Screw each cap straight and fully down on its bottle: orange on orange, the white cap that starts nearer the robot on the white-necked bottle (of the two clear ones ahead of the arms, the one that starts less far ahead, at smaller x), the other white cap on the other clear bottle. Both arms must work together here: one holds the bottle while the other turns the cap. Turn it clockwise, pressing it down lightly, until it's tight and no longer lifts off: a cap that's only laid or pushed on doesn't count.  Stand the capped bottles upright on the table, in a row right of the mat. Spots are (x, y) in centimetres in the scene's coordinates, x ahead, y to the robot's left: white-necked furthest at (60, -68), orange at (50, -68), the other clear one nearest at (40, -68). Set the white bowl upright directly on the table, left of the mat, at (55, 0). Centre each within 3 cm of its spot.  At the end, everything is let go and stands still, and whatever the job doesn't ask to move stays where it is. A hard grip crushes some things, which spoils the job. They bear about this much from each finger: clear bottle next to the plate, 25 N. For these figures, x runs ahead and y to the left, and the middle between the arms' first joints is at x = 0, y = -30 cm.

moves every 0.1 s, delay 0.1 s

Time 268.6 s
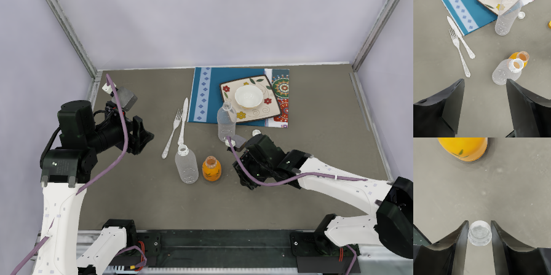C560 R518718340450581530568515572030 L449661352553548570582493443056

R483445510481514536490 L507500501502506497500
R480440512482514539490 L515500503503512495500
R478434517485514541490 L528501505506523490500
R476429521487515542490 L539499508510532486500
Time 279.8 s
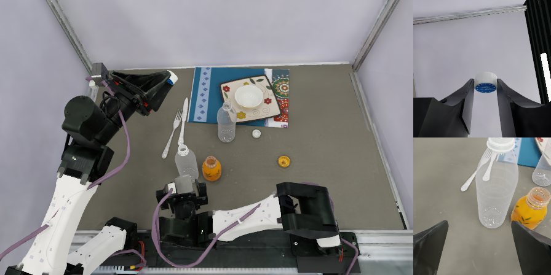C560 R469705331482517597598506518086 L469619360558488580492401491029

R514511515504505496500 L473498512456480482490
R514511511503504495500 L478505515458482484490
R513511509502504495500 L483510516461483486490
R513509508502504495500 L492520516470488491490
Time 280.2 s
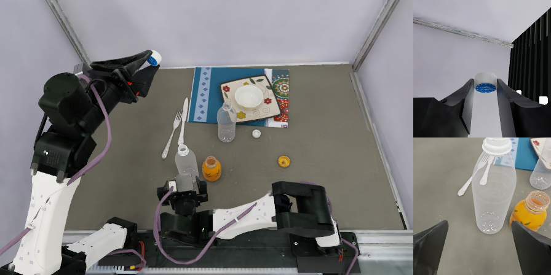C560 R470706334483514598598507516086 L462608363543508590470407522029

R513509507502504495500 L500527515479492496490
R514509507502504495500 L502529512486495499490
R514510507501504494500 L503521508492496501490
R515511507501504494500 L501514506496496501490
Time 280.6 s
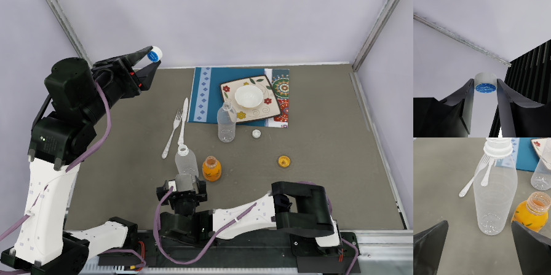C560 R469705334483514598598508516086 L463612366540520590464414535029

R515512507501504493500 L500513505497497502490
R515511507501504494500 L499512505497497502490
R515511507501504494500 L498512505497498502490
R515511507501504494500 L498512505497498502490
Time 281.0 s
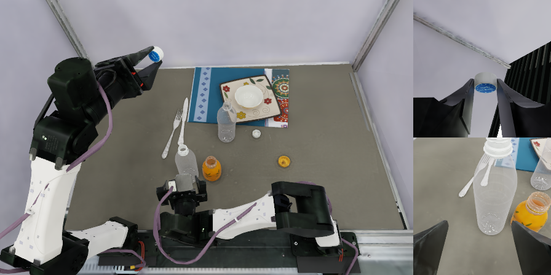C560 R469705334483514598598507516086 L464612366539520590463414535029

R515511507501504494500 L499512504497498502490
R515511507501504494500 L499512504497498502490
R514511506501504494500 L499512504497498502490
R510508504501503496500 L499512504497498502490
R505505501 L499512504497498502490
